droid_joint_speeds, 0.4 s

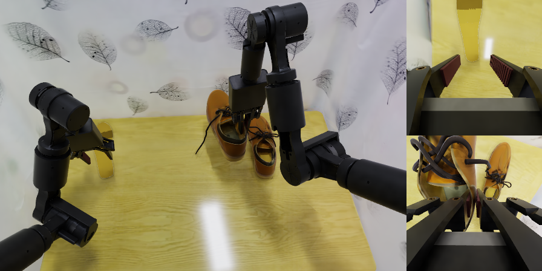R joints -30 106 108 -87 -18 137 1, 459 -118 199, 2 -6 -100, 20 -98 6, 8. L joints 40 99 -91 -107 -5 142 -45, 424 342 110, 13 2 -99, 19 -98 0, 62. Camera -5 27 892, 54 -2 -84, -5 -100 0

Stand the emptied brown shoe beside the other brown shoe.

[0.00, 0.13, 0.40, -0.39, -0.51, 0.33, -0.22, 1.00, 0.00, 0.00, 0.00, 0.00, 0.00, 0.00, 0.00, 0.25]
